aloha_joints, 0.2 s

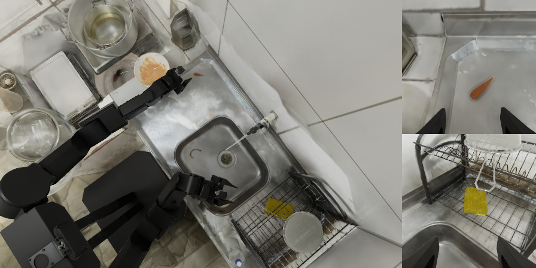R joints -26 -11 15 -86 52 -57 73, 505 -208 347, 58 -74 -33, -78 -62 1, 54. L joints 36 -20 -19 56 26 8 -30, 658 330 187, 84 8 -53, 8 -100 -3, 50. Camera 489 -26 1287, 6 8 -99, 81 -58 0
[0.624, -0.351, -0.331, 0.974, 0.448, 0.136, -0.522, 0.50, -0.461, -0.200, 0.269, -1.504, 0.910, -1.002, 1.269, 0.54]

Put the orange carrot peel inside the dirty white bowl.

[0.703, -0.304, -0.342, 0.764, 0.458, 0.087, -0.433, 0.50, -0.472, -0.177, 0.276, -1.520, 0.910, -1.011, 1.280, 0.55]
